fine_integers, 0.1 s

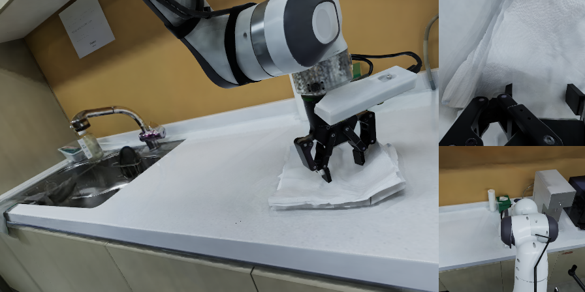R 631 -83 14, 4 1 -100, -70 72 -2, 61. Camera 163 -213 299, 74 60 -32, 50 -80 -34
63056,-8346,1351,-11702,28757,-61,6098

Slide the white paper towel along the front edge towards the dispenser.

67193,-2270,-966,-11750,28758,33,6097
